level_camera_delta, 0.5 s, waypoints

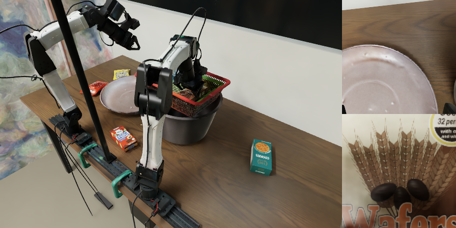R 91 515 770, 21 95 22, 75 -2 -66, 70. L -169 398 982, 52 69 50, 69 0 -72, 59. Camera 759, 1 64 77, 100 -1 0

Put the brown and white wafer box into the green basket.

R498504496503498499499 L500500500500499500501
